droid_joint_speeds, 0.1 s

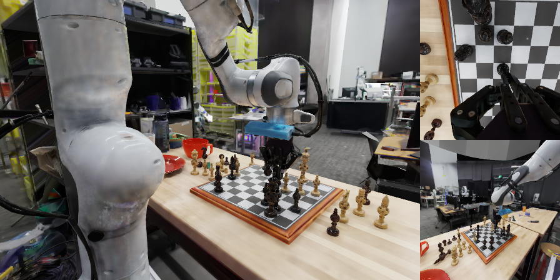R joints 0 -3 -3 -137 0 136 -4, 489 -29 92, 1 0 -100, -1 100 0, 9. Camera -113 -379 365, 65 72 -23, 74 -67 -1

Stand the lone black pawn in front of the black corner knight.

[0.00, -0.11, 0.00, 0.06, -0.01, -0.18, 0.00, 1.00]
